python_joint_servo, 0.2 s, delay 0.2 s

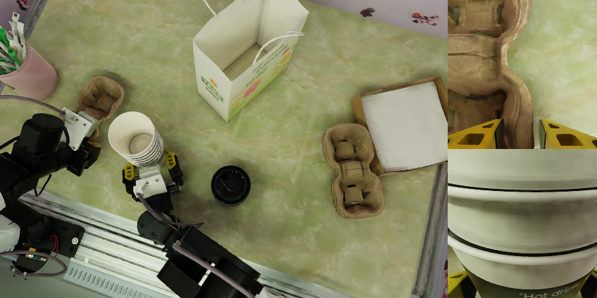R joints 74 126 41 76 39 4, 231 107 56, 82 56 -12, 56 -83 1, 72. L joints -12 51 21 -27 1 2, 222 259 42, 52 -12 -84, -22 -98 0, 27. Camera 116 -116 888, 22 8 -97, 31 -95 -1
right.servo_j([1.296, 2.199, 0.720, 1.329, 0.689, 0.067])
right.gripper.move(0.072)
left.servo_j([-0.206, 0.892, 0.362, -0.465, 0.011, 0.028])
left.gripper.move(0.027)

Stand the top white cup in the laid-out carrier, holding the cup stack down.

right.gripper.move(0.071)
left.servo_j([-0.188, 0.792, 0.590, -0.827, 0.031, 0.048])
